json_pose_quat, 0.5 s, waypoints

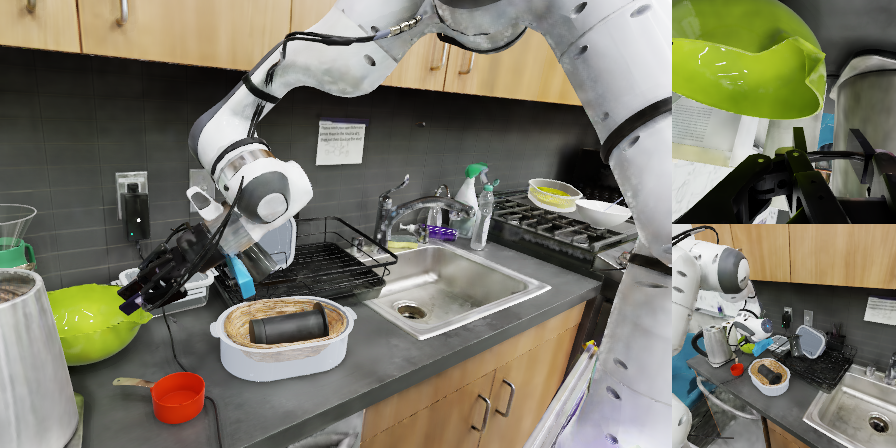R 659 264 266, 37 73 -58, -93 34 -17, 36. Camera 29 532 615, 60 -74 -30, -76 -65 8
{"arm": {"position": [0.659, 0.264, 0.266], "rotation": [0.414, -0.539, 0.706, 0.198], "gripper": 0.036}}

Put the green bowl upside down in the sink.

{"arm": {"position": [0.680, 0.316, 0.205], "rotation": [0.409, -0.558, 0.692, 0.207]}}
